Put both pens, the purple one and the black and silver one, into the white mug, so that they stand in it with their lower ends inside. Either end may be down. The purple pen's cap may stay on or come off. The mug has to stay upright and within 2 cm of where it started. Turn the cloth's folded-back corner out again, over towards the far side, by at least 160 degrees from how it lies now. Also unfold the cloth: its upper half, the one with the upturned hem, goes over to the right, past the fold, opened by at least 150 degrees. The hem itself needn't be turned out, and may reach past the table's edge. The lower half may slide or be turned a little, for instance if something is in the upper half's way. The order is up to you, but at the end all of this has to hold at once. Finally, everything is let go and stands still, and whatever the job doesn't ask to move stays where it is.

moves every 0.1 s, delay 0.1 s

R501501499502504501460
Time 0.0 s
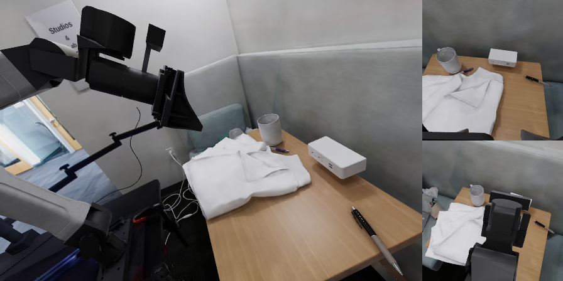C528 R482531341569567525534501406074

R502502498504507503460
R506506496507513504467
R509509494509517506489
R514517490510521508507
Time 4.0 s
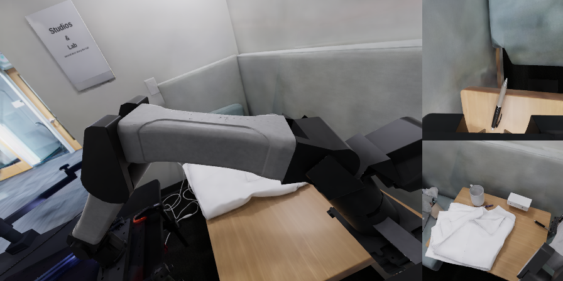C528 R548592301541591496409541488025

R498526499508509507500
R498528498508511508500
R498529498509512508500
R496526498507509507500
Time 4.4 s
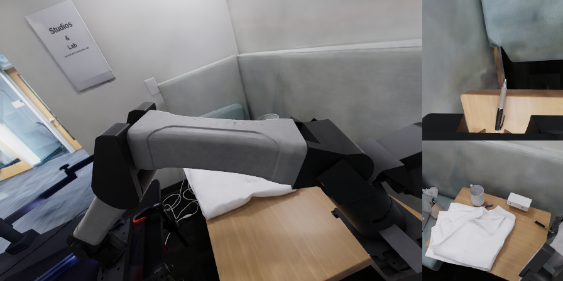C528 R549593300538592498408538497025

R496523499505506505500
R494520500504503504500
R494520501503501504500
R493520501503501505500
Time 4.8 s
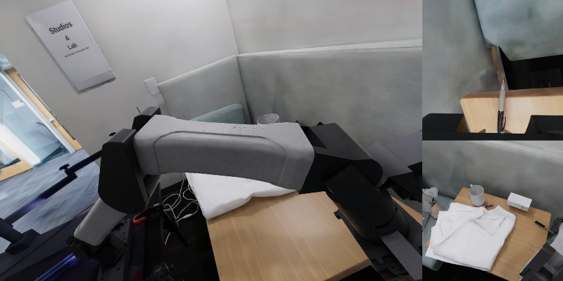C528 R550595300537593498407537504025

R493520501503501505500
R494518500502501504500
R495513500501500503500
R497506500
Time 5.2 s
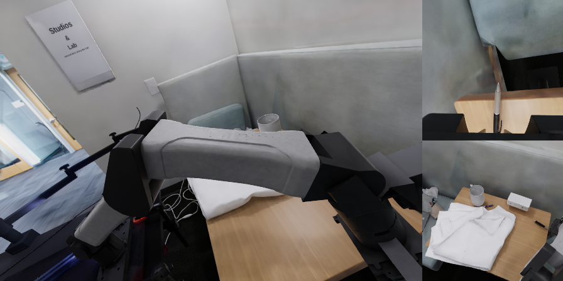C528 R549598300535594499406535505025

R498503501
R498502501
R498502500
R498502500
R499502500
R499502500
R499502500
hold
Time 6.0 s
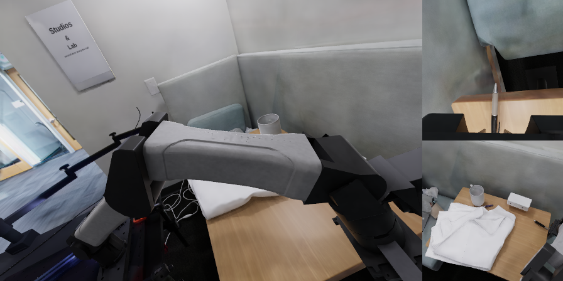C528 R548599300534594500406534505025

hold
hold
R503507498
R505515496
R509523494500501500500
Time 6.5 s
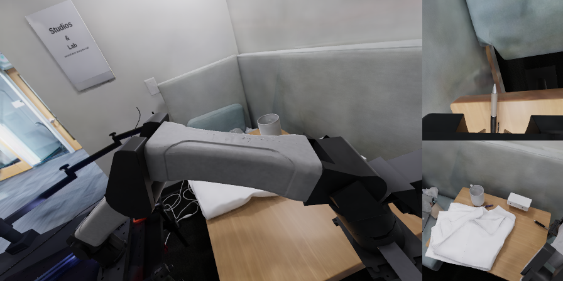C528 R548601300533594500406533505025

R511524492
R512517492
R513510493500501496500
R514505495499501496500
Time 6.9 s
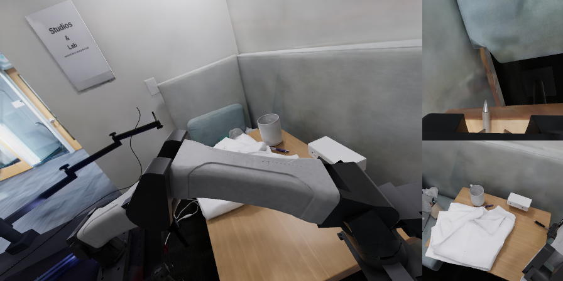C528 R549611298530595500405530507025

R513503496499500496500
R512503497500500497500
R508501498
R507501498
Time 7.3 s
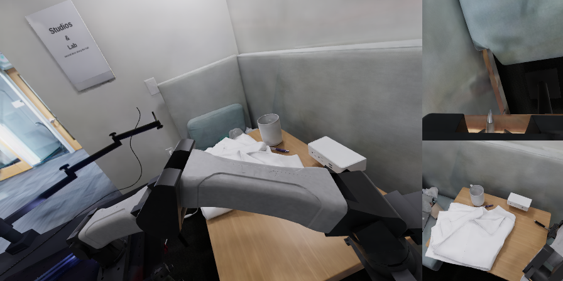C528 R551614297532595500405532507025

R506502499
R506505499
R506508499
R504508499
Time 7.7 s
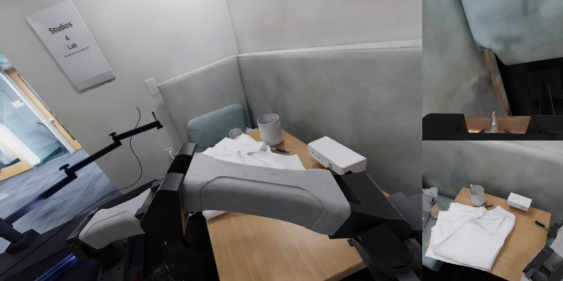C528 R553614297533594500406533507025

R502508499
R501508500
R501508500
R501508500
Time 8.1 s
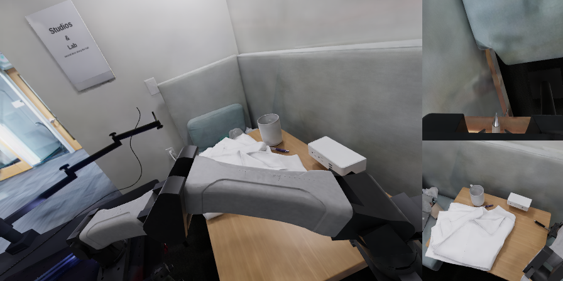C528 R554614297534594501406533507025

R501508500
R500508500
R500508500
R499508500
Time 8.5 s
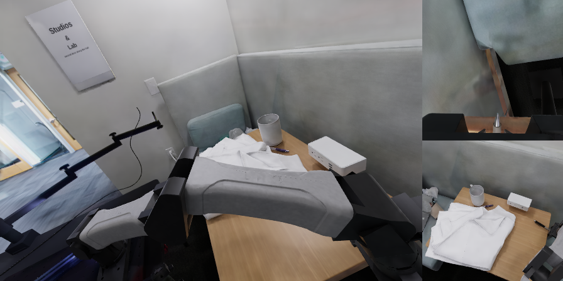C528 R554614297534594501406534507025

R499508500
R499508500
R499508500
R499507500
R499507499
R498507497
R498507497
R498507498
R498507498
R498507497
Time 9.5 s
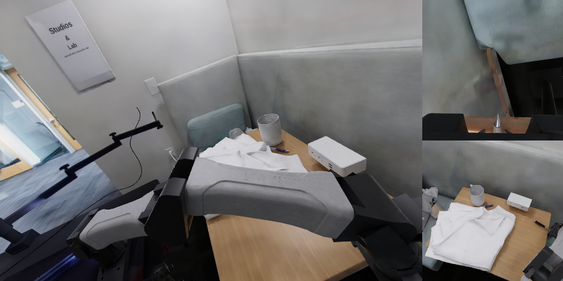C528 R554614297534594501406534507025

R498507497
R498507497
R498507497
R498507498
R497507498
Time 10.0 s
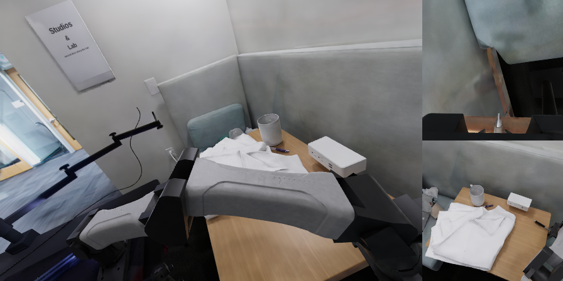C528 R554614297535594502406534507025

R497507497
R497507498
R497507498
R497507498
R497507497498501501490
R497507498498501501490
R495507498499501502500
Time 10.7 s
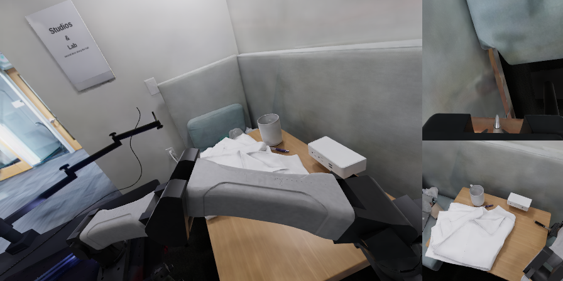C528 R555615296536593501407536507016

R494500499
R498493500
R501490500
R503487500
